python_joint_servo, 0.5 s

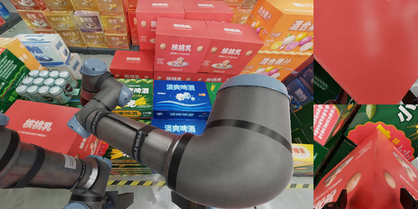R joints -32 -112 -91 -49 109 114, 404 316 1110, -13 43 -89, -81 -57 -16, 79. L joints -7 -100 -95 -95 76 139, 254 679 1115, 20 -37 -91, -82 -57 5, 78. Camera 90 -10 1671, 56 -4 -83, -4 -100 2
right.servo_j([-0.553, -1.956, -1.587, -0.850, 1.910, 1.987])
right.gripper.move(0.079)
left.servo_j([-0.125, -1.749, -1.656, -1.659, 1.328, 2.433])
left.gripper.move(0.078)

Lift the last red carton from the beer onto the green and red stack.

right.servo_j([-0.553, -1.957, -1.587, -0.849, 1.910, 1.988])
right.gripper.move(0.073)
left.gripper.move(0.073)
